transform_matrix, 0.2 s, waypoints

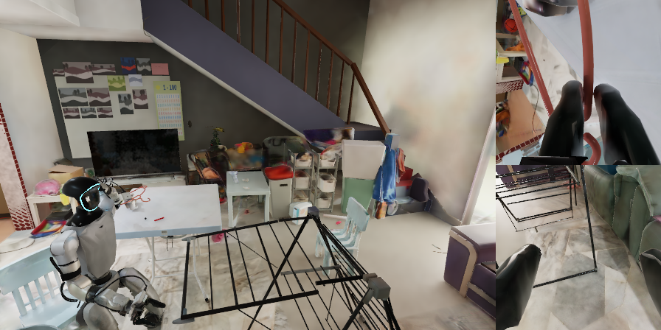R 389 -168 15, 95 10 -31, 7 -99 -10, 72. L -235 485 131, -34 61 -72, 61 -44 -66, 7. Camera 880 -881 907, -15 94 -31, 99 16 0
right matrix: 0.319 0.068 0.945 0.389 -0.070 -0.993 0.095 -0.168 0.945 -0.097 -0.312 0.015; gripper: 0.072
left matrix: 0.715 0.609 -0.342 -0.235 0.663 -0.437 0.608 0.485 0.221 -0.661 -0.717 0.131; gripper: 0.007

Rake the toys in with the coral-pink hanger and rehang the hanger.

right matrix: 0.319 0.068 0.945 0.389 -0.071 -0.993 0.095 -0.168 0.945 -0.097 -0.312 0.015
left matrix: 0.450 0.769 -0.453 -0.217 0.865 -0.250 0.435 0.518 0.221 -0.588 -0.778 0.158; gripper: 0.000
